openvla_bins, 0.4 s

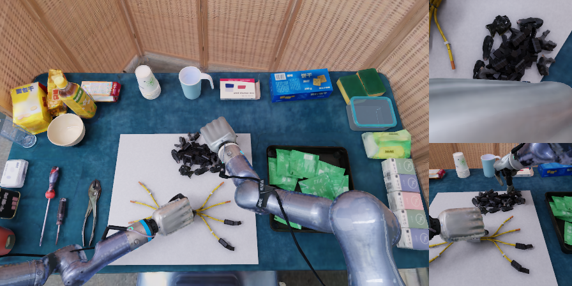R 2 12 808, -21 47 86, -50 -81 31, 36, tips -24 89 120, -39 122 139, -48 81 99, -53 75 77, -67 75 62. L -110 210 790, -4 12 99, 97 -22 7, 12, tips -2 93 114, 16 108 142, 21 86 90, 34 80 75, 51 84 68. Camera 840, 0 -37 -93

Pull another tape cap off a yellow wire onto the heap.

129 129 126 128 128 128 110 128 128 128 128 128 128 128 128 128 128 128 128 128 128 128 128 128 128 128 128 128 27 128 128 128 128 128 128 128 128 128 128 128 128 128 128 128
